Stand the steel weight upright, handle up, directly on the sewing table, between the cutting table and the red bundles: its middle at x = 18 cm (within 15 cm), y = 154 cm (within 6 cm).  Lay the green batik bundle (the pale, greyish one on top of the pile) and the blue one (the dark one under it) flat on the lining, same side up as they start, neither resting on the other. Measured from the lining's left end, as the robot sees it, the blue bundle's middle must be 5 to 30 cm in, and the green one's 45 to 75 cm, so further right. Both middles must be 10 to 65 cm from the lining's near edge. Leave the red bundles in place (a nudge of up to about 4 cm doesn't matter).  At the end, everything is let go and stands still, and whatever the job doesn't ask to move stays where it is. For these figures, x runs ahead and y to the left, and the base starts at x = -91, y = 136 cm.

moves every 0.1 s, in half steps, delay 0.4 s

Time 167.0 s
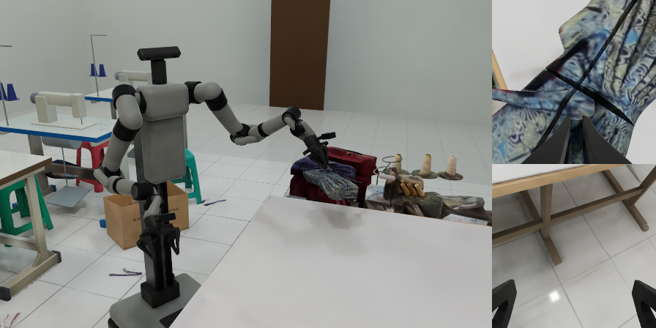C521 R433700559542564436427481434089e361664655 L579660657545572447426497433009e492644724

L482472429494508492492e509490474
L480470428494508492492
L477474425495508493492
L477474425494508492492
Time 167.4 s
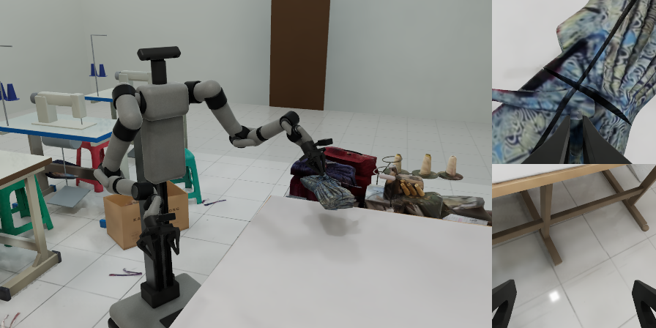C521 R433700559542564436427481434089e361664655 L574663646543573446423498436009e492645719

L480472428494506492492
L482472432494506492492
L478470431494506492492
L476470429494506492492
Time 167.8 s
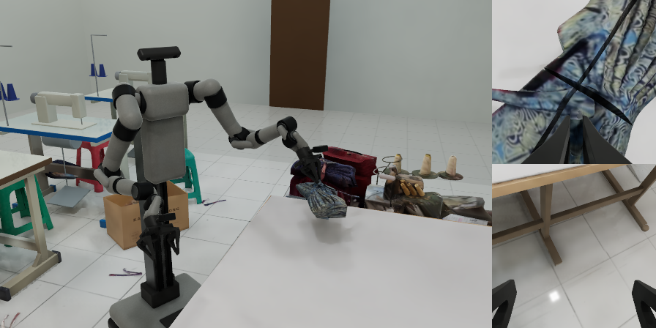C521 R433700559542564436427481434089e361664655 L567666633539573444420497441009e491645714

L473472430495508493492
L472470428494508492492
L473468430494506492492
L471470430492506493492
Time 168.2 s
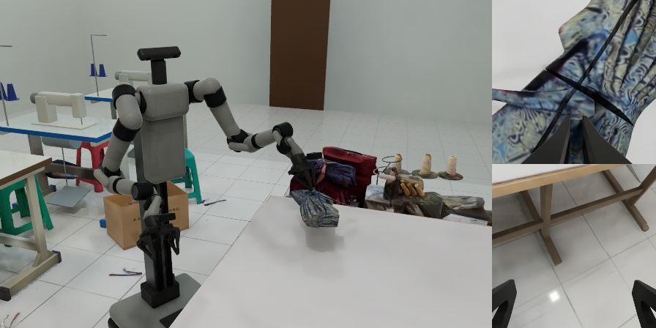C521 R433700559542564436427481434089e361664655 L560668621537573442417497444009e489646707

L469470431492506493492
L468470433494506492492
L465470433495506493492
L464470432492506493492
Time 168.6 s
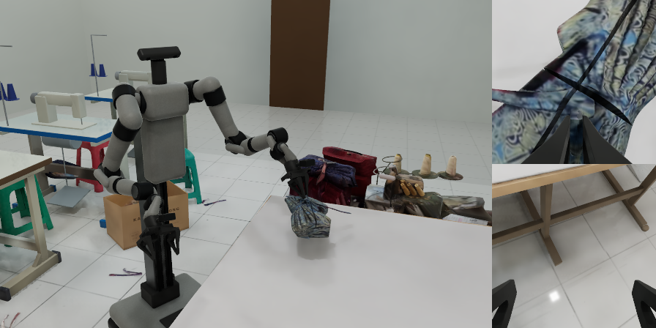C521 R433700559542564436427481434089e361664655 L551671610534573441414498448009e487646701

L464468432492506493492
L464470435492506493492
L462470433492506493492
L464468432492506493492
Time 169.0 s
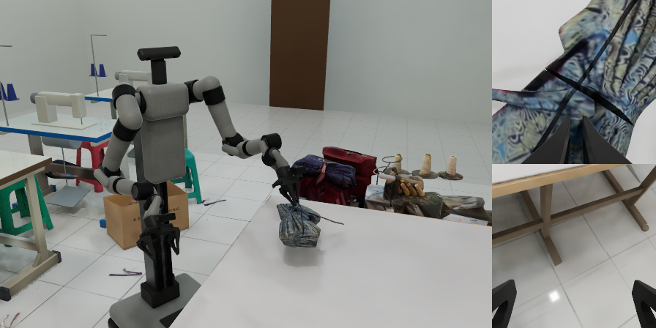C521 R433700559542564436427481434089e361664655 L541673597531574440412498453009e484645694

L462468431494506495492
L464474432494506495492
L464482435491506495492
L472500444494504495492
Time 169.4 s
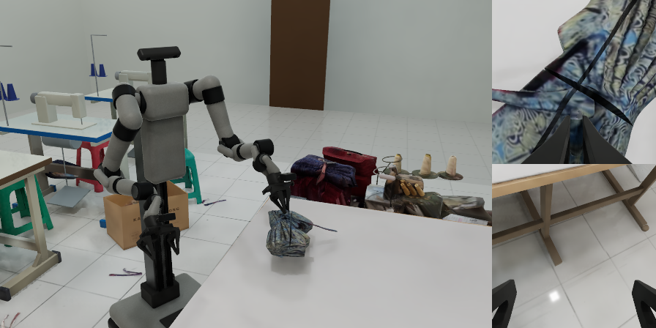C521 R433700559542564436427481434089e361664655 L531676587528574439410498457009e480645687

L481516455498502496492
L493522468500502497492
L502512473e487492478
L508504478495500496492e489492480
